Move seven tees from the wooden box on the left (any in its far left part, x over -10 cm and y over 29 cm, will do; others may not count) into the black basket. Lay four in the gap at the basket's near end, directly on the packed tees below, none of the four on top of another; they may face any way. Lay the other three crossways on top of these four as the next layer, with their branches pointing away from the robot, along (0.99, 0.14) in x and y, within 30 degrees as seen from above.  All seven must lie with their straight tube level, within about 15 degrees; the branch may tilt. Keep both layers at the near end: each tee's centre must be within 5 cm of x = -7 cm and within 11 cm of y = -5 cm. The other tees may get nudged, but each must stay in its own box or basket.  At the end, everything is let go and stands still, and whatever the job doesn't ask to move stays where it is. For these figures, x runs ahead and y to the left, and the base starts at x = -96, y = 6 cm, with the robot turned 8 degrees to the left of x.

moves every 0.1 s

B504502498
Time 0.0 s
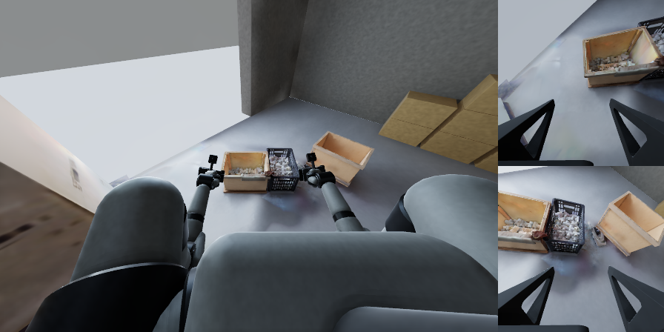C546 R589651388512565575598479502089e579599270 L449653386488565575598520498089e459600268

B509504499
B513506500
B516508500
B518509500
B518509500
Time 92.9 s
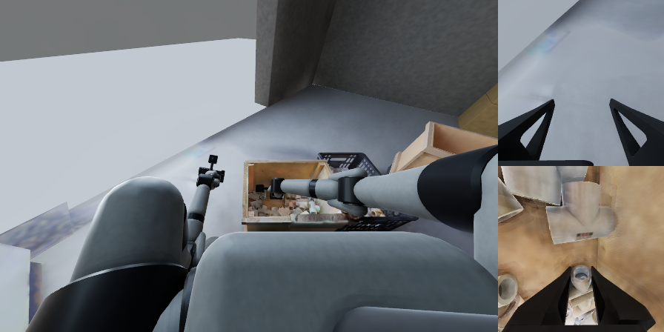C546 R537679364511594533510466594032e567573299 L445656386489565575598520497089e454604268

R507480499
R506473500
R505469498
R505481499
R506494503
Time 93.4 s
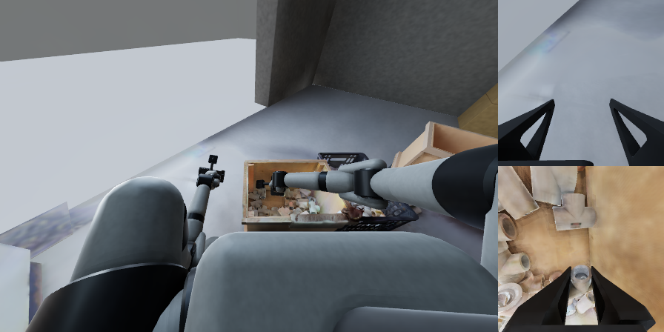C546 R537667363511594533510466593032e574567300 L445656386489565575598520497089e454604268

R506500502
R505502500
R504501500
R504501500
R503502499
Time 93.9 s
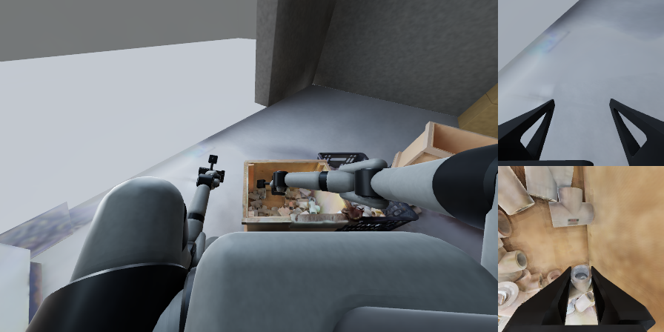C546 R538667363512593534510465593032e574566300 L445656386489565575598520497089e454604268

R502502499
hold
hold
hold
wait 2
R502492499500501500490
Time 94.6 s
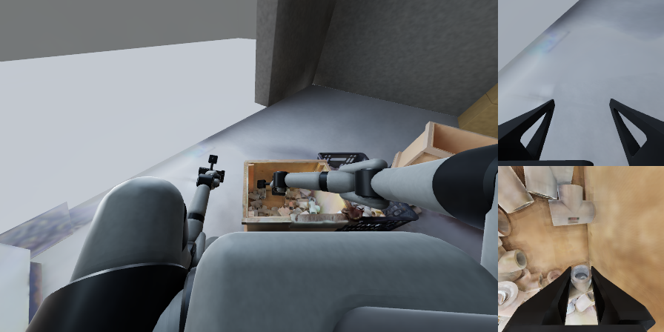C546 R539667362513593534510465593032e575566300 L445656386489565575598520497089e454604268

R505484497
R509469496500502500490
R514458497501503500490
R518451496501504500490
R522449494501506500490
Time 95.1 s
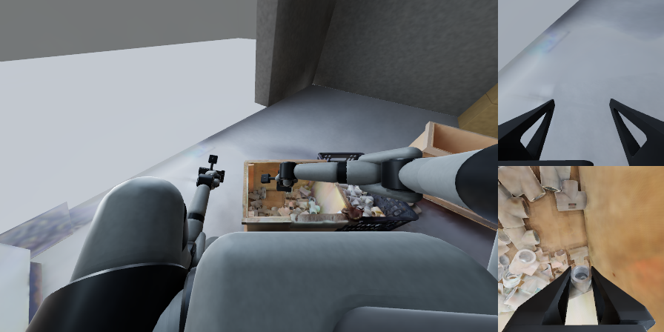C546 R544650357514594531516467593032e586556298 L445656386489565575598520497089e454604268

R526449492501507501490
R528449492501508501490
R533451492501509501490
R534453492501510501490
R540459489500513501490
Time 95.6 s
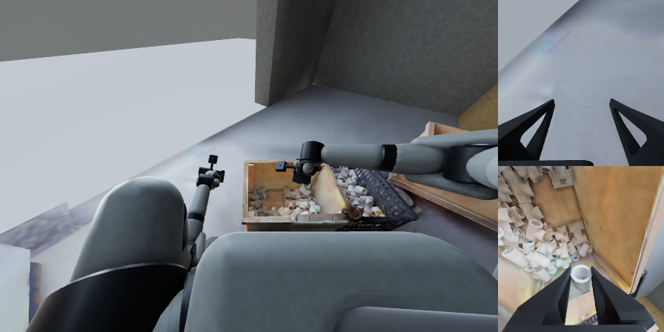C546 R558626350516595528531469590032e600541290 L445656386489565575598520497089e454604268

R542462488500514502490
R547470486500515502490
R551476485500517502490
R553485484500519502490
R553493481499519502490
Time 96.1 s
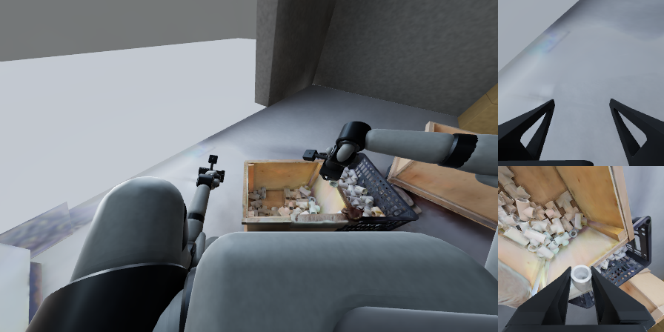C546 R582613342519596522558471577032e612531275 L445656386489565575598520497089e454604268

R551499482499518503490e511481474
R550500486499518503490e507481477
R551501489500519502490
R548501490501519503490
R543505489500519503490
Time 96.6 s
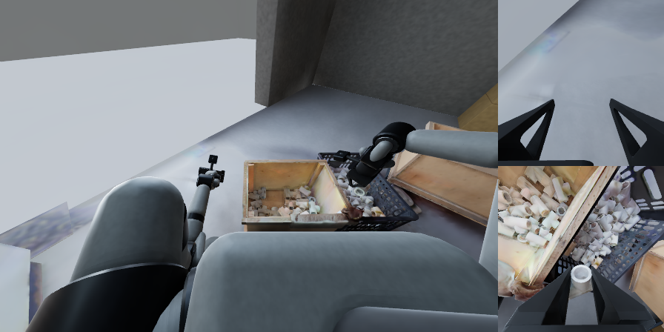C546 R606614334519597512581477554032e616524265 L445656386489565575598520497089e454604268

R543508488499519503490
R537512493500518503490
R534514494500518503490
R524522497500518503490
R517528499500519503490
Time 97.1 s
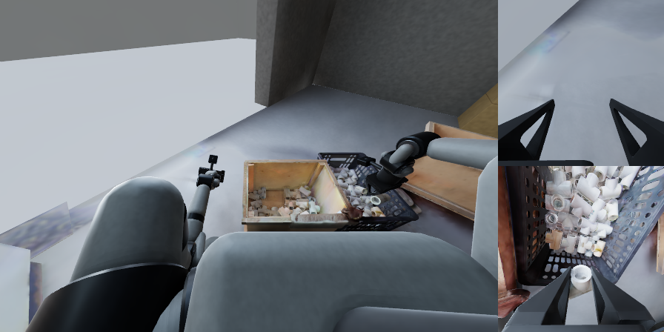C546 R624622328518598504596482523032e617526264 L445656386489565575598520497089e454604268

R509535502500517503490
R502540504500514504490
R499534505500508503490
R497527504501503502490
R497514506
